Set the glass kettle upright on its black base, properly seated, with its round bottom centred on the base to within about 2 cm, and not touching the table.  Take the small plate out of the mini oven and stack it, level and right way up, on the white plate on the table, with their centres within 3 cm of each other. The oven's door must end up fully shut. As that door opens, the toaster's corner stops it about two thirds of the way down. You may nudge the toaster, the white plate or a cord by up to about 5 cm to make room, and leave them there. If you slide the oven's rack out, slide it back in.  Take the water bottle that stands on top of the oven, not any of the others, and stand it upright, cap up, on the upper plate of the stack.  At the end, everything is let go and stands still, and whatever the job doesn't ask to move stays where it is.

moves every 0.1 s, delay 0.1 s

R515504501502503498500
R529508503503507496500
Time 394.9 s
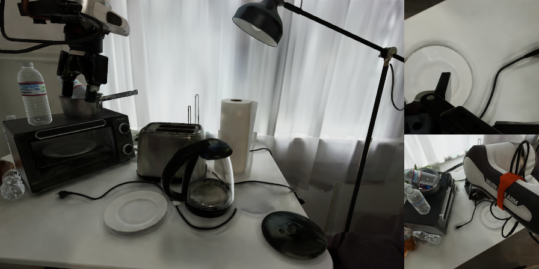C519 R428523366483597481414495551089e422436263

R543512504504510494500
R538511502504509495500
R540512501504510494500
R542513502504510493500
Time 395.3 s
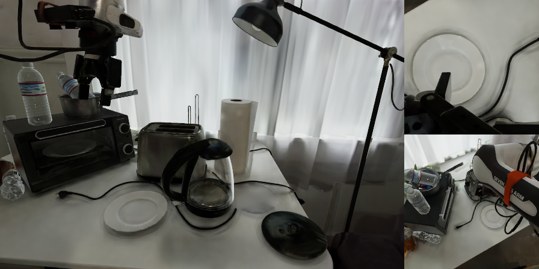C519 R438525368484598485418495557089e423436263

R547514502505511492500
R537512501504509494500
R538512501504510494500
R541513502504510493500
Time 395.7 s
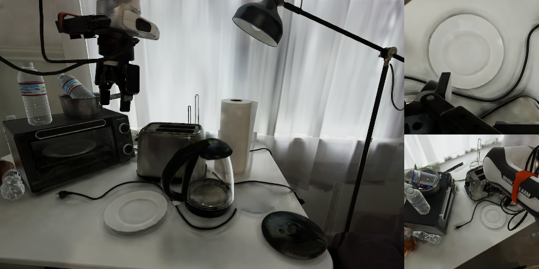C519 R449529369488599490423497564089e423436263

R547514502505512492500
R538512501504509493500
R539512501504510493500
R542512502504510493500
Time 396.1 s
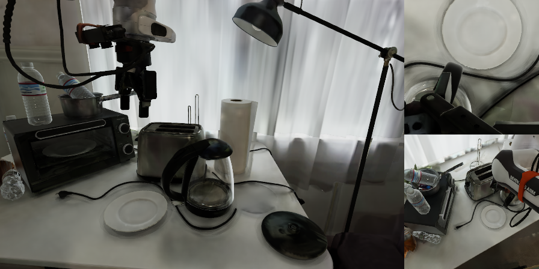C519 R460532370492600496430498571089e424436264

R547514502504511492500
R538512501503509494500
R539513501503510494500
R542513502504510493500
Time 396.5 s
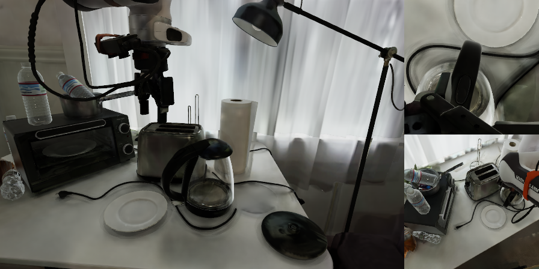C519 R471535371497600500437498577089e426436266

R545513502504511493500
R538511501504509494500
R534510500503508494500
R530509501503507495500
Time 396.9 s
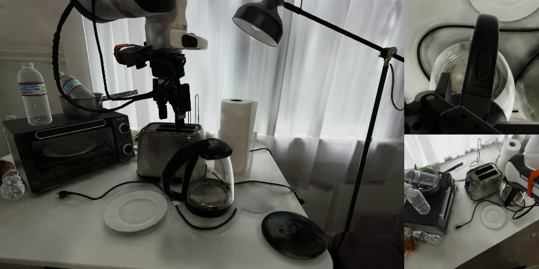C519 R482538372502600504444498583089e428437268

R527508500502507495500
R525507500502506495500
R522506499502505496500
R519505499501504496500
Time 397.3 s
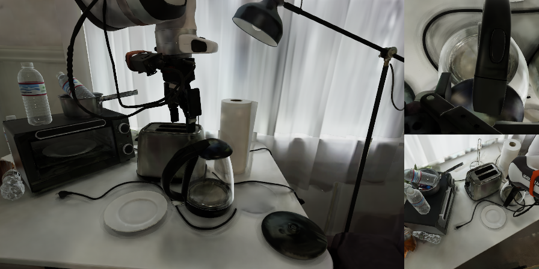C519 R489540372505600506449497586089e429437270

R517504499501504496500
R516504499501504496500
R515504500501503497500
R515504499501503497500
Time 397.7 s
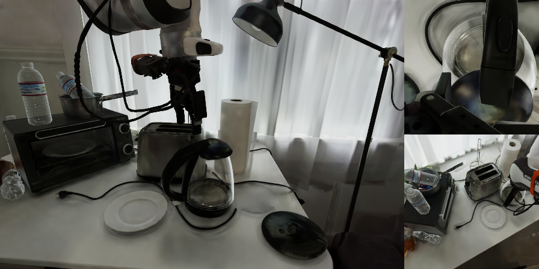C519 R492541373507599507452497588089e430437271

R513503499501503497500
R511502499500502497500
R508501499
R507501499
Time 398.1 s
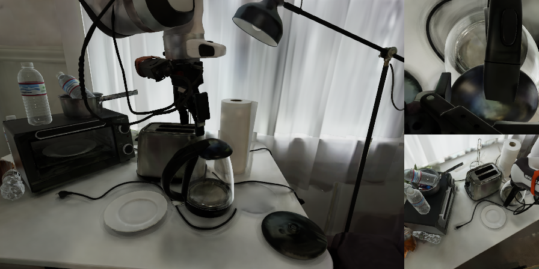C519 R494542373508599508453497588089e430437271

R507500499
R506500499
R505501499
R503501499
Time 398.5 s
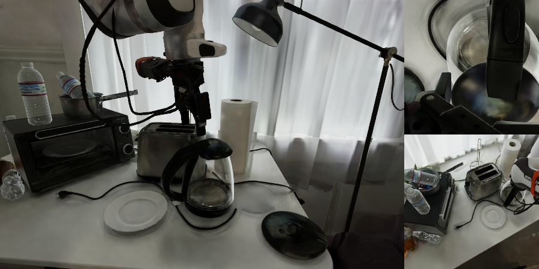C519 R495542373510599508454498589089e430437272

hold
hold
hold
hold
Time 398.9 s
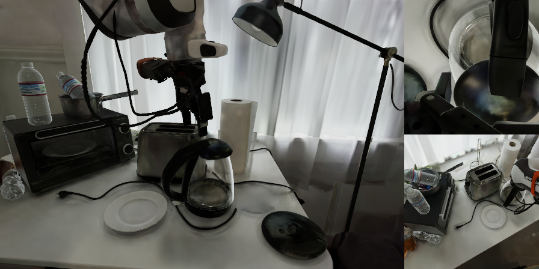C519 R496542372510599508454498589089e431437272

hold
R494514503500502500491
R489527505500504500491
R489528505500503500493
R491535505500503500494
R493539505500503500493
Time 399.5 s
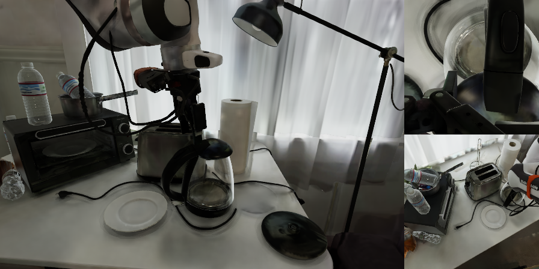C519 R494548374511599508456498590079e432437274

R497541505500502500493
R500541504
R502533504
R503525503
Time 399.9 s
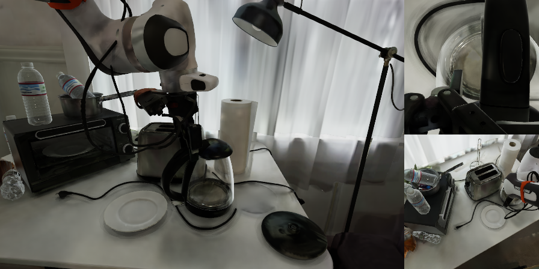C519 R493560375511599507458498591071e434439279

R502513502
R502505501
hold
R502498500
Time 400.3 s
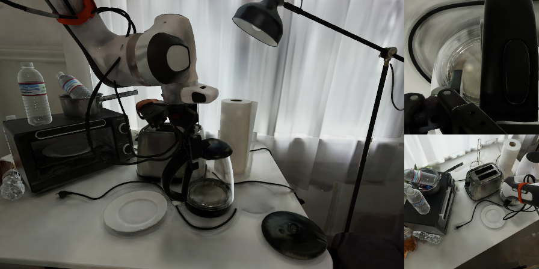C519 R493565376511599507458498591071e436440283

R502498499500500500460
R502499499500500500460
R502499499500500500460
R501499500500500500460
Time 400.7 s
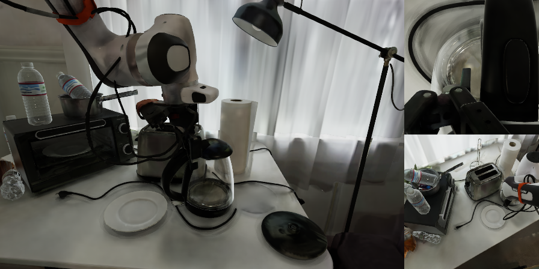C519 R493565376511599507458498591053e436440283

R501499500500500500460
R501499500500500500461
R500499500500500500461
R500499500500500500461
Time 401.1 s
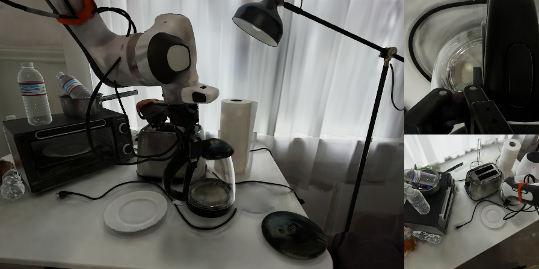C519 R493565376511599507458498591040e436440283

hold
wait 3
R500492500
R500485500
R500464500
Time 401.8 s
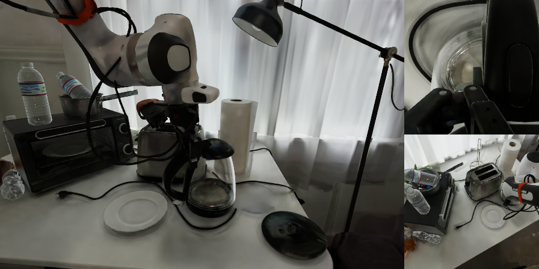C519 R493565375511599507459498591040e436440283

R499444500
R501426499500498500490
R504415499502496500490
R515428493503491500490
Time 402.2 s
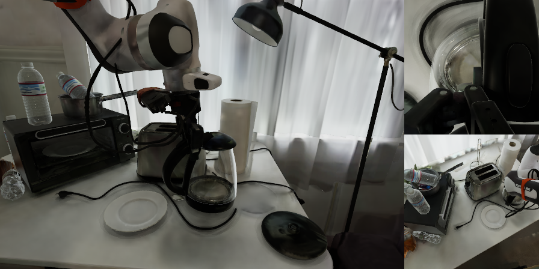C519 R494556374511599505459500591039e434439279

R524446486504487500490
R528466483503485501490
R531480480503484501490
R533486480503482501490
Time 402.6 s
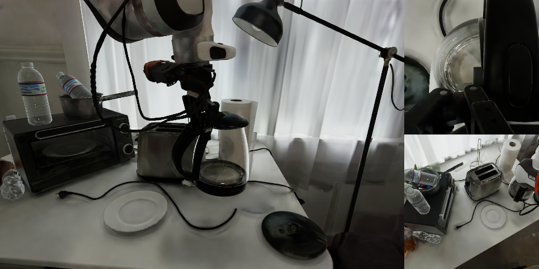C519 R502543369511599507449499586039e432437272

R533487482503482501490
R534488483504482501490
R536489484504482501490
R536489486505482500490
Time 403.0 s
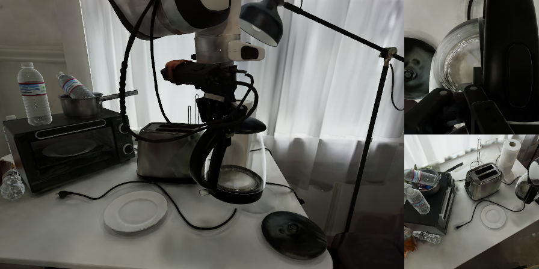C519 R513544360508599509436498577039e434437271

R539489487505482500490
R542488489505482499490
R542487491505482499490
R543487491505482499490
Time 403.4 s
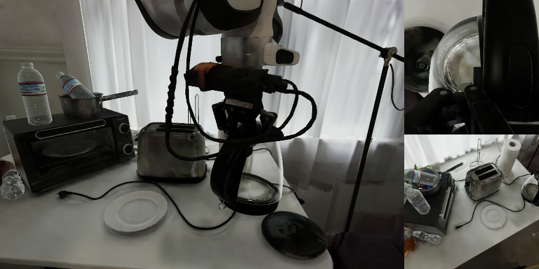C519 R523545351505599510424497565039e436438271

R544487491505482499490
R542487491505482499490
R543487490505482500490
R542487490505482500490
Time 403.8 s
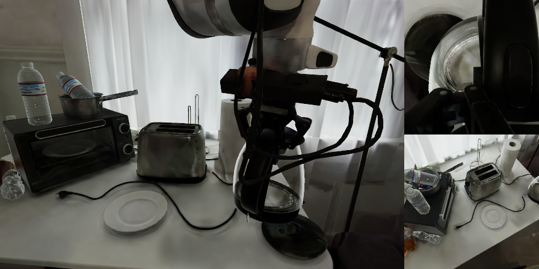C519 R534546344503599513414496551039e440438273

R541487491504483500490
R531486498504487500490
R527486501504489500490
R523486504504490500490
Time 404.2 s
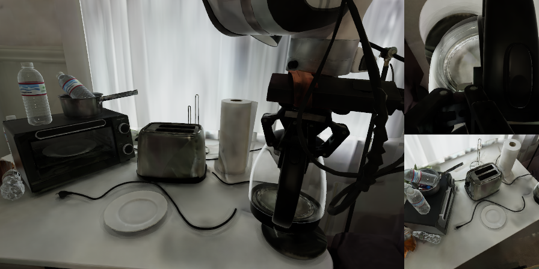C519 R545547337501599514408496538039e445440276

R521485504504490500490
R520485504505491500490
R518485505505493500490
R516484506505494501490
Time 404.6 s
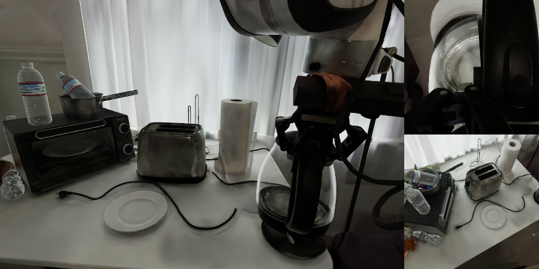C519 R549547334500599514405496530039e448441278

R514484507504494501490
R513484507504495501490
R513485508505495500490
R512485508505495500490
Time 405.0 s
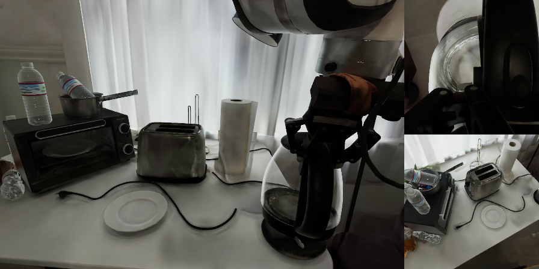C519 R552547332499599514404495526039e450442279

R509485509505496500490
R507484511505497500490
R505484512505498500490
R504484513505499500490
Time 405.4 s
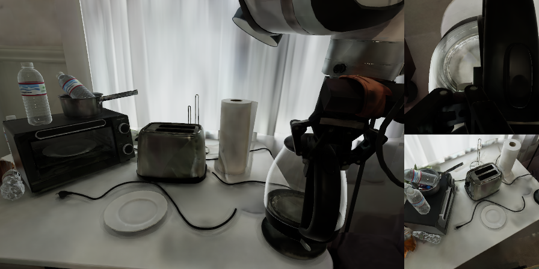C519 R554547332499599514403495524039e451442280

R504484512504499500490
R504484512504499500490
R504485511504499500490
R502490508503499500490
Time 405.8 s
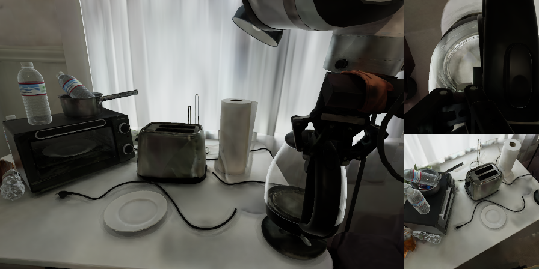C519 R555545333499599516403495523039e451442280

R500495504
hold
R498502499
R499502499
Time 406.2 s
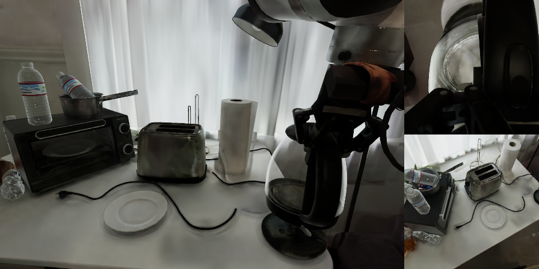C519 R555543335499598518403494523039e451442280

hold
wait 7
R500513500502500500490
R500524500
R501525500503500500490
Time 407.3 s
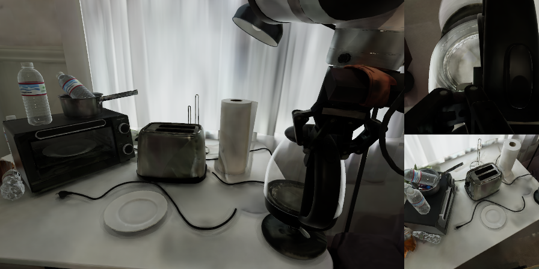C519 R555544335498598519403493522039e451443280

R503527500
R504525501503500499490
R505522501503501498490
R505518501503501498490
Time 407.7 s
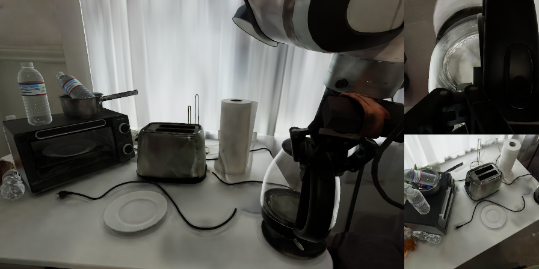C519 R554552335496598521403491522039e453444282

R504513501
R503510501
R503508501
R503507501
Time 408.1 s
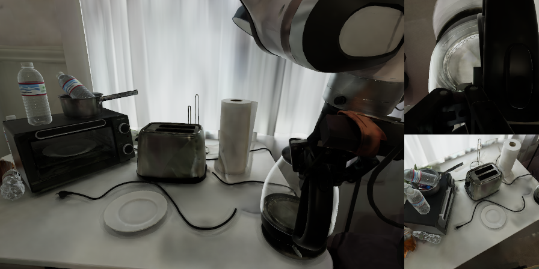C519 R555557335496597522403491522039e455445283

R503508500
R503509500
R502509500
R502507500
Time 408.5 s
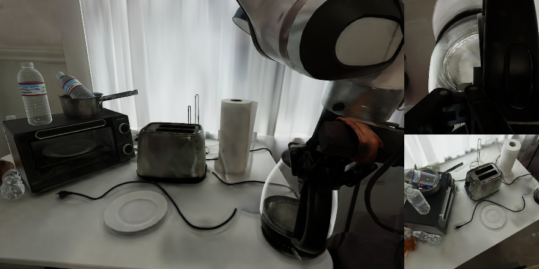C519 R555559335496597523403491522039e455445284

R502504500
R502503499500500498531
R502503499500500499531
R502502499500500499531
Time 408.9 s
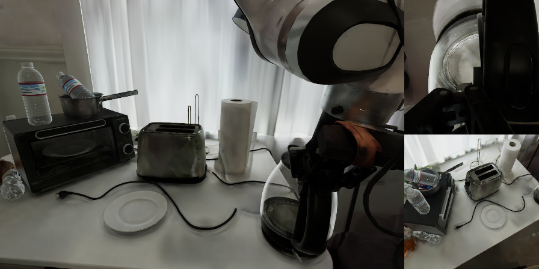C519 R555560335497597523403492522044e456445284

R500504497499500500523
R498507496499500501513
R497509497
R496509498
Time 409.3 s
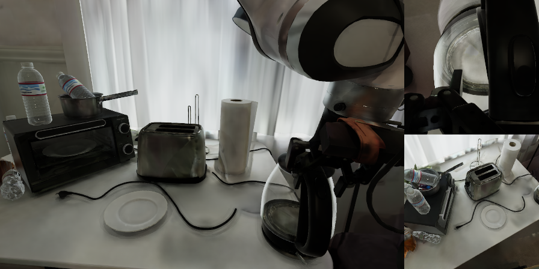C519 R556558335499597524403493523071e455445284

R497508498
R498506499
R500503499
hold
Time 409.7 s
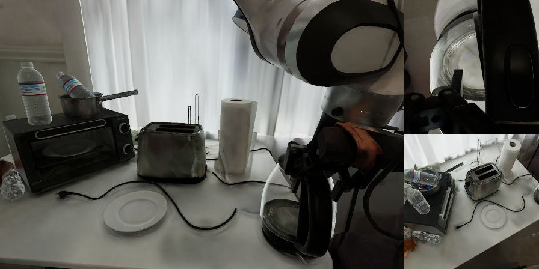C519 R555560335497597523403492523070e456445284

hold
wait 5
R501476495
R501454489
R501433484
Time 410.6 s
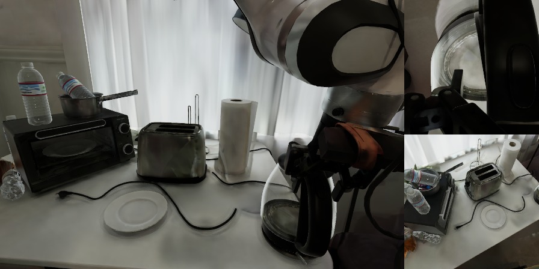C519 R556559335498597523403493522070e455445283

R497421479
R483427487
R470440496498502502500
R459469509497502502494
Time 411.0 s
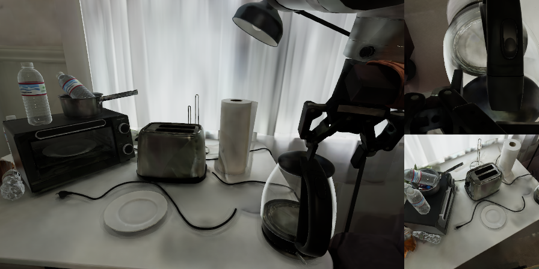C519 R557539331500597525402494521070e449441277

R453493518497502502494
R449511523497502502500
R460514516498502502500
R463515515498503500500
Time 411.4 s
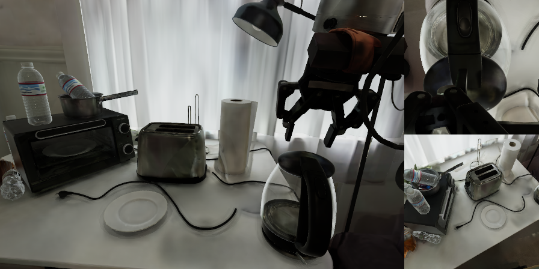C519 R546534337498597523403493521064e443439272

R463513515498503499500
R458514519498503499500
R465510515
R464510515499503499493
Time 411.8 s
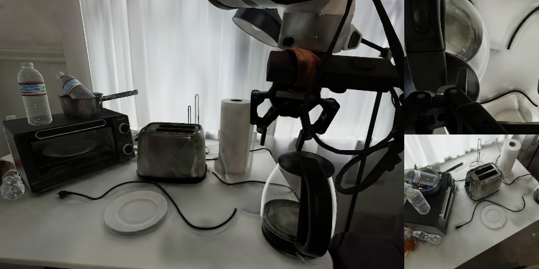C519 R537538343499598522403493522064e440438271

R463511515499503499493
R459513518499503499495
R466510514
R465510515499503499500
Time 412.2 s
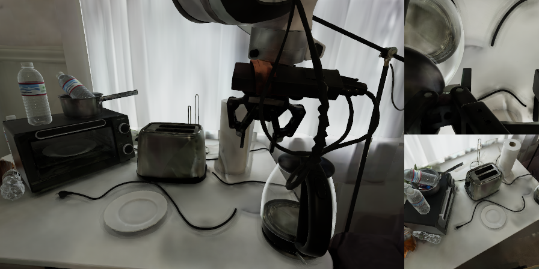C519 R528542349499598522403494523057e437438270

R464511515499503499500
R460513518498503499500
R467510513498502499500
R466511515499502499492
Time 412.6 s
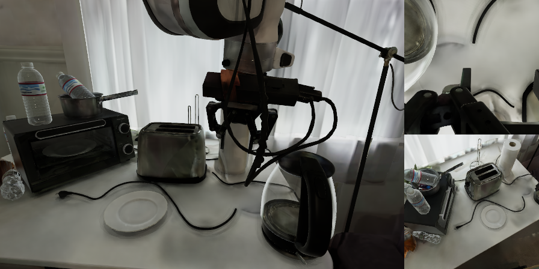C519 R518546356500598521403494524057e435437270

R466511516499503499492
R461513518499503499494
R468510513499503499500
R467511514499503499500
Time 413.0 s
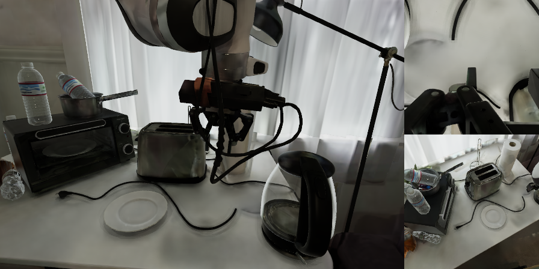C519 R509549362500598521403495524049e434437271

R466511515499503499500
R462513518498503499500
R470511514498503499500
R469512515499503499493
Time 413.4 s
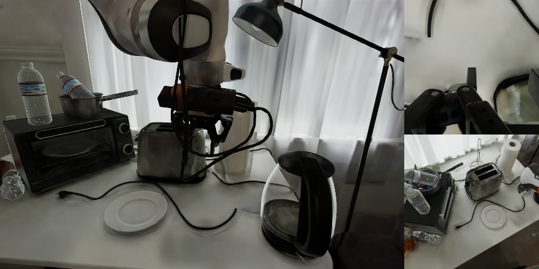C519 R499553368501598520403495525049e433437272

R469514517499503499493
R465517520498503499494
R472515516498502499500
R471515517498502499500
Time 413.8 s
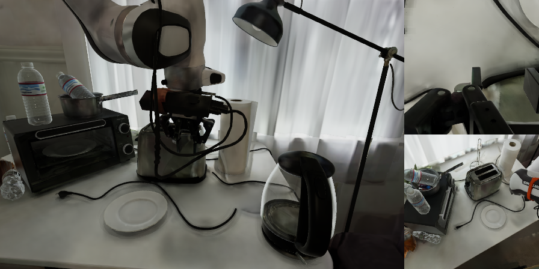C519 R490556374501598520404496526042e432437274

R470516518498503499500
R466518521498503499500
R472515517499503499500
R471516518499503499492
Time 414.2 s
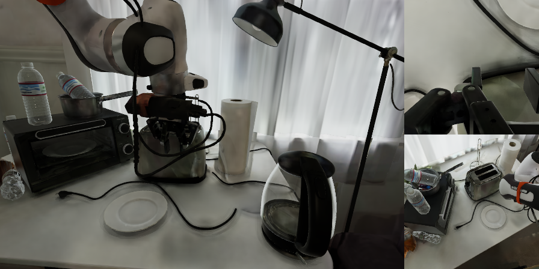C519 R481559380502598519404497527042e432438277

R471516519499503499492
R466517522498503499495
R473514518498503499500
R472514521498503499500
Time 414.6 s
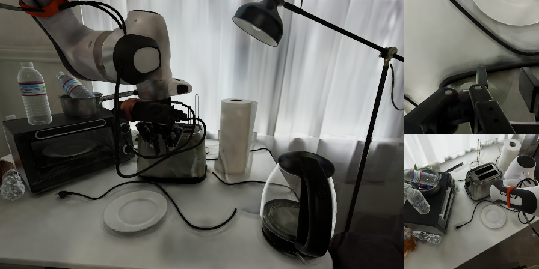C519 R471563385503598518404498527034e432439281

R472515523499503499500
R468516527499503499500
R475514522
R473515523499502499492
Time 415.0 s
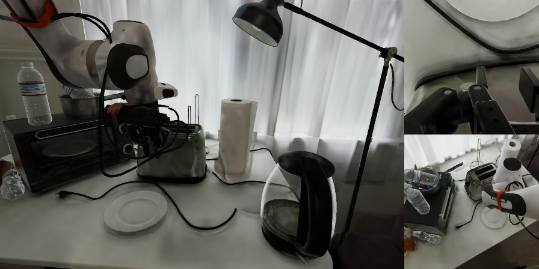C519 R462567391504598518404499528034e432440285

R472516525498503499492
R467517528498503499494
R474514523499503499500
R482512526
